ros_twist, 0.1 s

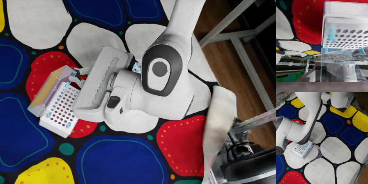R 467 -136 118, -64 -64 -43, 72 -70 -4, 2. Camera 731 -380 761, -23 50 -83, 39 83 40

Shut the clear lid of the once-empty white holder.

twist: {linear: {x: 0.001, y: 0.000, z: 0.004}, angular: {x: 0.00, y: 0.00, z: 0.00}}
gripper: {position: 0.000}
